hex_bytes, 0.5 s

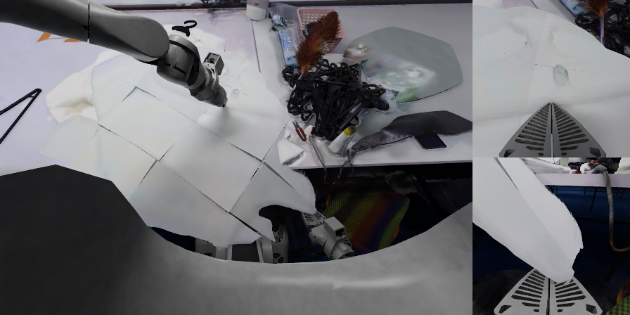R 273 789 223, -28 48 83, 95 1 31, 0. L -54 532 547, 21 85 49, 91 0 -41, 0. Base. Head 0 60. Camera 653, 0 86 50, 100 1 0

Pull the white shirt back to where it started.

85D8107A48118467F1FFF800800800800800800FFF800800800800800
